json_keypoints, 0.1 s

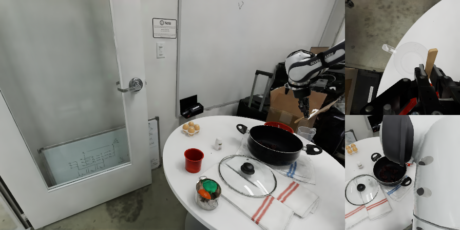R 570 -365 179, -43 -16 -89, -19 98 -8, 9. Camera 328 713 595, 72 -51 -46, -57 -82 2
{"arm": {"points": [622.1, -346.3, 285.6, 573.2, -379.2, 180.1, 567.7, -350.7, 177.8]}}

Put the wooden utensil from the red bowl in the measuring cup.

{"arm": {"points": [622.9, -344.5, 281.7, 566.8, -383.6, 182.6, 558.9, -365.3, 181.9]}}
